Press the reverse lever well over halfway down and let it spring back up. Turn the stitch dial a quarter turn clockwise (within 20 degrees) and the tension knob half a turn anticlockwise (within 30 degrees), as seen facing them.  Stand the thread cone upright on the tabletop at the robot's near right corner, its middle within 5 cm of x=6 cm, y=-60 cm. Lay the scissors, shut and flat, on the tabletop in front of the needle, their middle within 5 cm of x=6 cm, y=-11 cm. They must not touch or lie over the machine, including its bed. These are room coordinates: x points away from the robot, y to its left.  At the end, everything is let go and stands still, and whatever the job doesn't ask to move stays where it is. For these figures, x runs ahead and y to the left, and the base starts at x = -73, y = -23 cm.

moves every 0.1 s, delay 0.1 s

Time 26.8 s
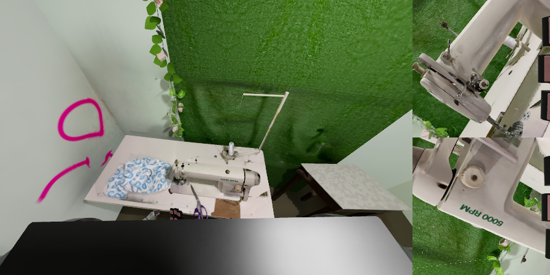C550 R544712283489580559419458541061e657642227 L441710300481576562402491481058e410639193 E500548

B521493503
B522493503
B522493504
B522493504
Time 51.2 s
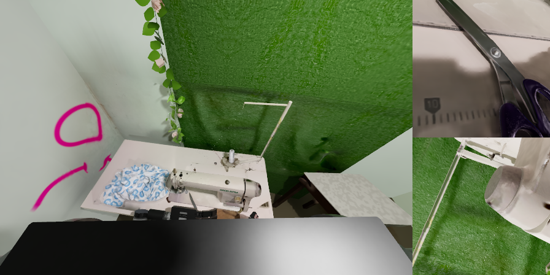C549 R577705281495585552427462556074e670626198 L481740288542569440421495439110e406653247 E500548

L500502500
hold
L500501500
L499502500
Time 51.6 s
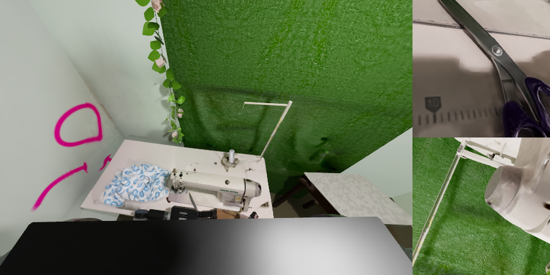C549 R577705281495585552427462556074e670626198 L481741288542569440421495439110e406653247 E500548

L499502500
L500501500
hold
hold
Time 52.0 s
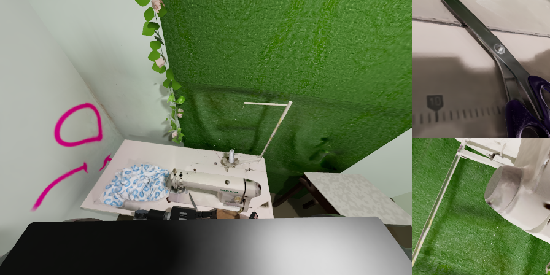C549 R577705281495585552427462556074e670626198 L481742288542569440421495439110e405653248 E500548

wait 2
L500500500500500500493
L500500501500500500493
L500500501500500500491
L500500500500500500490
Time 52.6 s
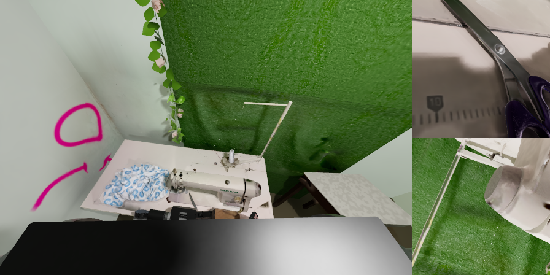C549 R577705281495585552427462556075e670626198 L481742288542568440421495439097e405653249 E500548

L500500500500500500494
L500500500500500500492
L500500500500500500493
L500499500500500500493
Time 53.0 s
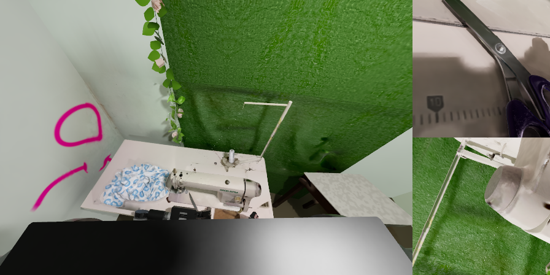C549 R577705281495585552427462556075e670626198 L481742288542569440421495439082e405653249 E500548

L500499500500500500494
L500500500500500500492
hold
hold
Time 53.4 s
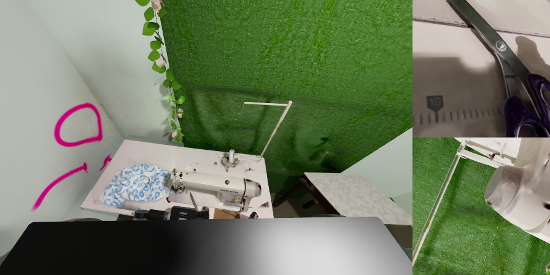C549 R577705281495585552427462556075e670626198 L481742288542569440421495439070e405653249 E500548

hold
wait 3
L501499500
L501499500500499500500
L502498500500498500500
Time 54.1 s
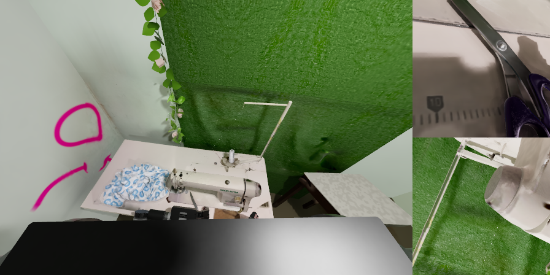C549 R577705281495585552427462556075e670626198 L481742288542569440421495439071e405653248 E500548

L503497500
L509498500500493500500
L515499501500487500500
L518499498500486499500
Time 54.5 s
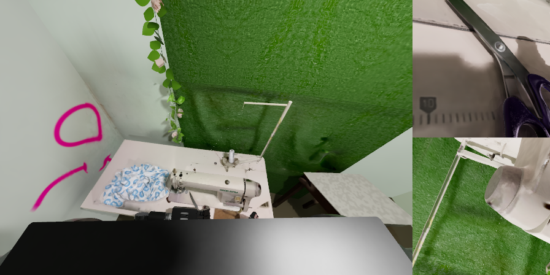C549 R577705281495585552427462556075e670626198 L483741289546569444426495433071e409652243 E500548

L518499498500486499500
L517499499499486500500
L517498499499486500500
L514498500500486500500
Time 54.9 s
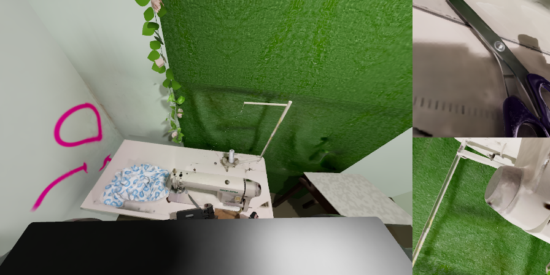C549 R577705281495585552427462556075e670626198 L490741289557569455442495419070e417650232 E500548

L511499500499486499500
L504499502499486499500
L499499504499486500500
L493499505499486500500
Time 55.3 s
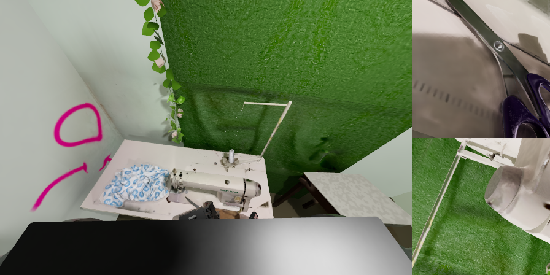C549 R577705281495585552427462556075e670626198 L493741291565569468460495408070e424647225 E500548

L488499506500486500500
L484500506500487500500
L484500505499488499500e501497487
L482499503500490500500e499498487
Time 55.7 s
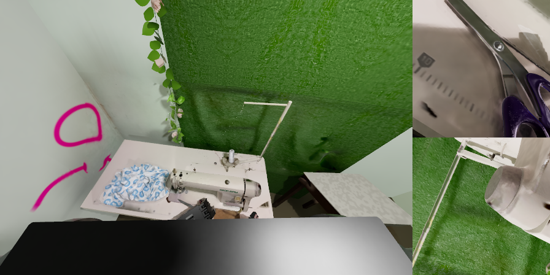C549 R577705281495585552427462556075e670626198 L488741294571568482479495402070e428644221 E500548

L482500501500492500500
L481500501500493500500
L480500500500494500500
L479500499500494500500
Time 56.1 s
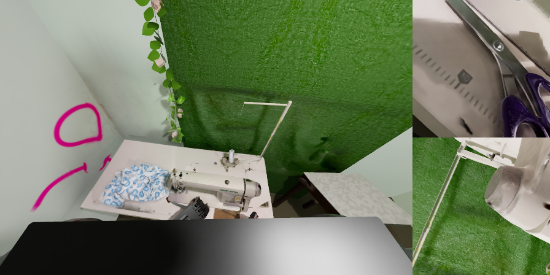C549 R577705281495585552427462556075e670626198 L480741294572568490491496401070e428644217 E500548

L479500499500495500500
L482500500499496500500
L485500500499496500500
L489499500500497500500e494501491
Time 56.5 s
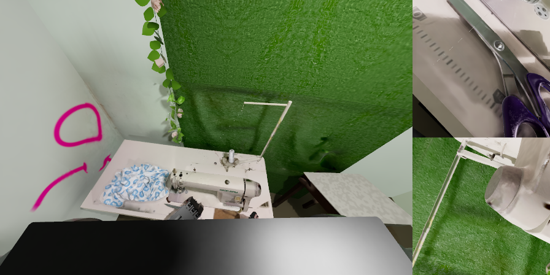C549 R577705281495585552427462556075e670626198 L472742294573568495497495400070e427643214 E500548

L492499500500498500500e493502491
L496499499
hold
hold
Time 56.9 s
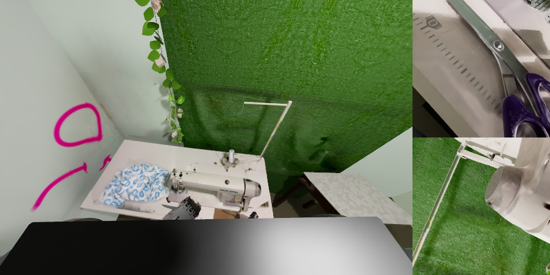C549 R577705281495585552427462556075e670626198 L470742294573568496500495400070e425644212 E500548

hold
R505497500498502500500 L500499500500499500508
R510494501497504501500 L500499500500499500508
R517489502496506502500 L500499500500500500508
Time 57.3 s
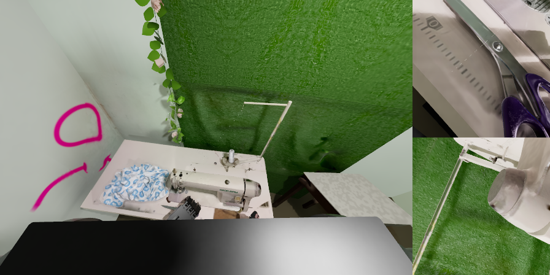C549 R578704281496586550428462558074e672625198 L469741294573568497500495400078e425644212 E500548

R522487502493509502500 L500500500500500500506
R528483503491511502500 L500500500500500500508
R532478505491513503500 L500499500500500500506
R530478512491513503500e538477550 L499498499500500500506e496501494
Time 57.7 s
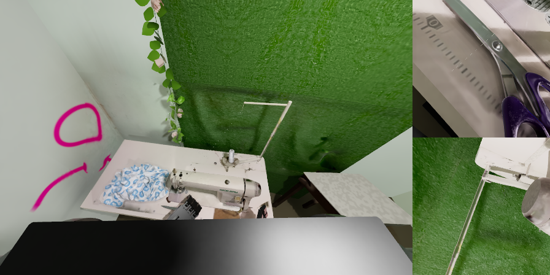C549 R593695285499592540440467573075e684614206 L473738296573568497501495400090e430640213 E500548

R526481517491512502500 L499498499e495501493
R524482529491512502500 L499498498501500500505
R519482534491512503500 L499497498
R514483542491512503500 L499495498
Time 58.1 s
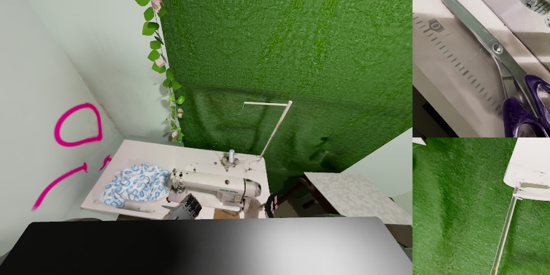C549 R599691290502596527456477586075e690611219 L469741294573568497500495400098e424644210 E500548

R511484549492512503500 L499492499
R506484553493511504500 L499487500
R504484553493510503500 L498482500
R499485552494508502500 L494478500500500501489e499492476
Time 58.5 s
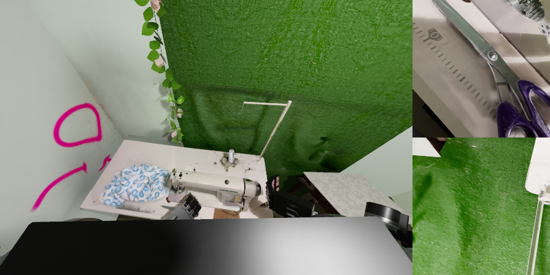C549 R607682313501599514472487595075e695610236 L472733295573568498501495400098e430638207 E500548

R494485551495507502500e486519538 L490475500500500501489e495493473
R488485548496507502500e479524535 L490476499500501500493
R482487544496506503500 L489478499500500500491
R475487542498504502500 L493485500
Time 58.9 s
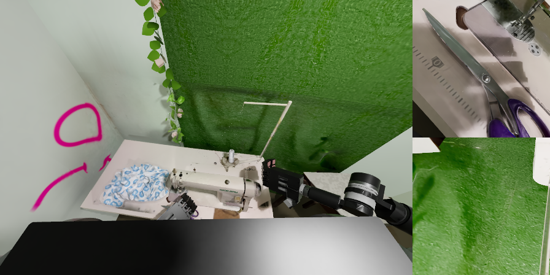C549 R604676333500600506483494598075e688617253 L468723296573568497501495400078e430635199 E500548

R471487540498503501500 L497491500
R464487537e462523541 L499495500e490502492
R460487536e458521539 Le487504493
R459492530
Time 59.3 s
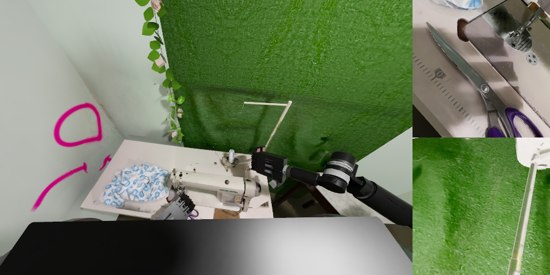C549 R591671350499600503486497599075e675625271 L467719296573568498502495400078e429634195 E500548

R460494529
R461499526
R463502524
R465507521 Le490503496
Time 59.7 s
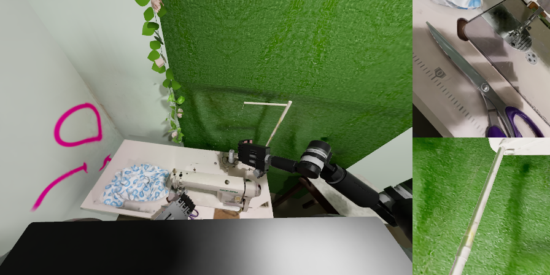C549 R573670363499600503486496599075e657630286 L467719295573568497501495400078e427635194 E500548

R467510519 Le488504496
R469513516
R470515515e466512504
R471517514e465513501
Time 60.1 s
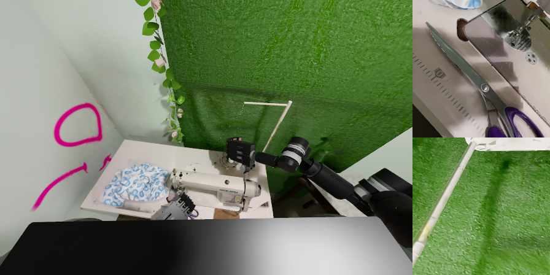C549 R561675370499600504486496599075e645633292 L467719295573568498501495400079e425635193 E500548

R471519512
R474516511 Le489503497
R478513510 Le489503497
R482511508
